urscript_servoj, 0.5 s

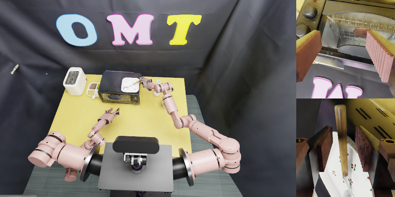R joints -36 113 103 -50 -8 50 78, 654 31 236, 67 37 -64, -54 -34 -77, 26. L joints -72 -102 155 -136 59 83 131, 403 221 190, 79 -21 -57, 11 97 -22, 50. Camera -145 -34 1276, 52 0 -85, 3 -100 2
servoj([-0.6254, 1.9709, 1.7911, -0.8720, -0.1363, 0.8728, 1.3610]) # right
rq_move(173) # right
servoj([-1.2494, -1.7804, 2.7059, -2.3822, 1.0364, 1.4402, 2.2872]) # left
rq_move(97) # left

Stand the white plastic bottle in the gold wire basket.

servoj([-0.7084, 1.9820, 1.7392, -1.1526, -0.1146, 1.0790, 1.3014]) # right
rq_move(146) # right
rq_move(92) # left
